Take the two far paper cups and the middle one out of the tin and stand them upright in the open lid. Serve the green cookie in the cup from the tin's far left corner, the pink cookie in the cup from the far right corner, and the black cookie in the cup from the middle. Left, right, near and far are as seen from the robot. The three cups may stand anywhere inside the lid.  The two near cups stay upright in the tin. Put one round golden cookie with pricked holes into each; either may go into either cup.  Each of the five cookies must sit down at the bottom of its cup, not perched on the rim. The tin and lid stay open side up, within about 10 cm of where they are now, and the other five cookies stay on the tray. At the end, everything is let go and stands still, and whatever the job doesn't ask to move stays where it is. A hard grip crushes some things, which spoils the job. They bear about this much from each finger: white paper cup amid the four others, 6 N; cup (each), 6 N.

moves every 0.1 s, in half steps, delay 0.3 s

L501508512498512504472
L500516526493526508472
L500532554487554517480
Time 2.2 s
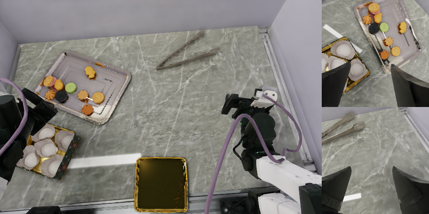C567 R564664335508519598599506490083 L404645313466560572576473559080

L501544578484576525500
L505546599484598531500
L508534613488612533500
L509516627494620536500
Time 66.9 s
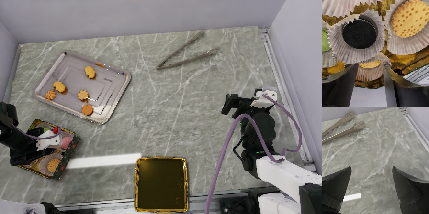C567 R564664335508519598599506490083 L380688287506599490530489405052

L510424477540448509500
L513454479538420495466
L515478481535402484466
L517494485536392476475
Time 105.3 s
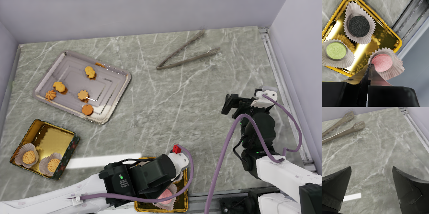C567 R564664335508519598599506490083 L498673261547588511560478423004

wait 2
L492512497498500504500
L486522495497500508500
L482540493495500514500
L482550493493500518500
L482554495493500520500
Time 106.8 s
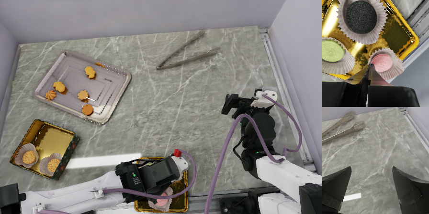C567 R564664335508519598599506490083 L494686259534594505562482424004

L498508500
L498504502
hold
hold
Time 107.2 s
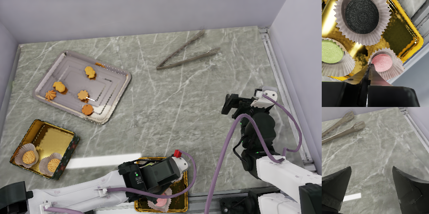C567 R564664335508519598599506490083 L494687259532595505563482424004

L500502502500500502519
L500502500500500502519
L500478502502498494515
L500454502507498484500
L493410508512498475500
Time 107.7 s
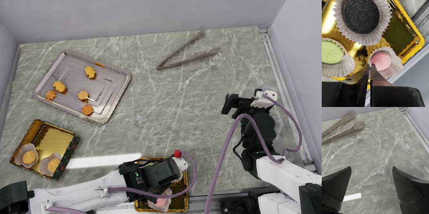C567 R564664335508519598599506490083 L494688259532595504563483424021

L487370513514498465500
L469374544507500482540
L445404566497500508540
L437448572490500527540
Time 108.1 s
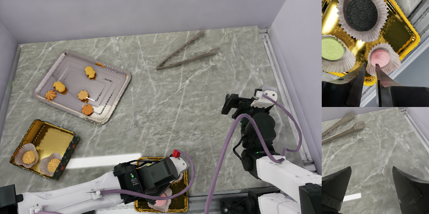C567 R564664335508519598599506490083 L494679259540591508561480423022

L442472558486504533523
L455490519488508527518
L468494500491508517508
L481490491495506508500
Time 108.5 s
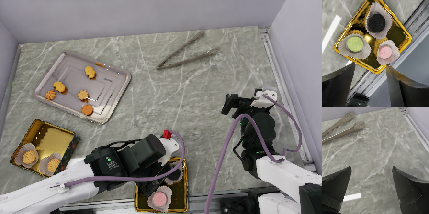C567 R564664335508519598599506490083 L488667272537593509564482425079

L490486495
L496486500
L498484502
L502484502
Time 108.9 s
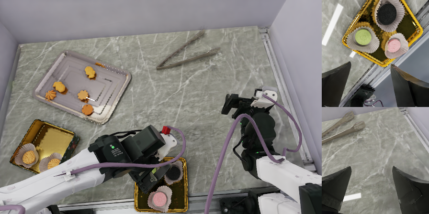C567 R564664335508519598599506490083 L485668271531595505562483424082

L504486504
L502488504
L500494502
L500496502
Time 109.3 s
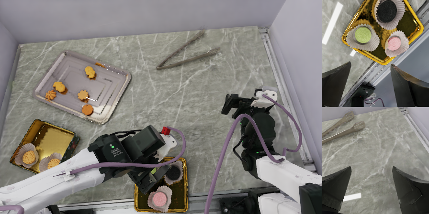C567 R564664335508519598599506490083 L484667270531595504562483423082

L502494502
L502496500
hold
hold
hold
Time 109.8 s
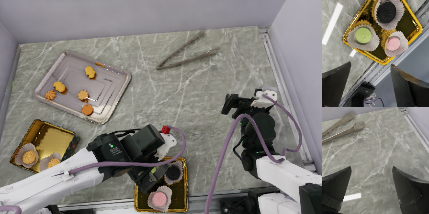C567 R564664335508519598599506490083 L484666271531595504562483423082

hold
hold
hold
hold
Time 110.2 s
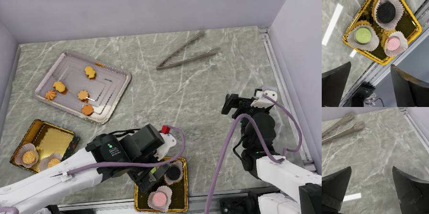C567 R564664335508519598599506490083 L484666271532595504562483423082

hold
hold
hold
hold
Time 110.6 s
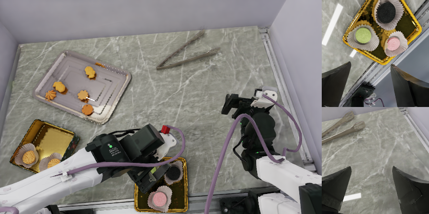C567 R564664335508519598599506490083 L484666271532595504562483423082

hold
hold
hold
hold
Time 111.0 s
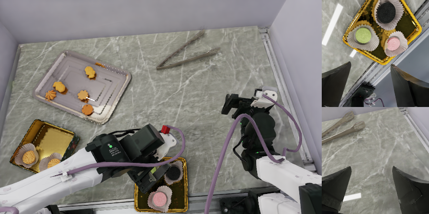C567 R564664335508519598599506490083 L484666271532595504562483423082

done
